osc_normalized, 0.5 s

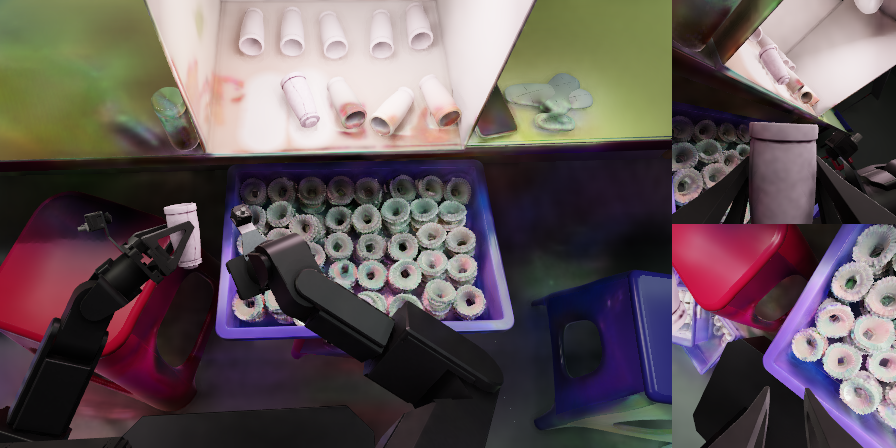R 375 -59 -33, 15 43 -89, 47 -82 -32, 26. L 440 37 42, 71 -70 -4, -44 -48 76, 47. Camera 107 -176 750, 42 -5 -91, -5 -100 3

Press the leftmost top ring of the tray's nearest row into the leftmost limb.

[0.037, 0.035, -0.446, -0.397, 0.139, 0.404, 0.47, -0.008, 0.136, -0.077, 0.284, -0.493, -0.095, 0.95]
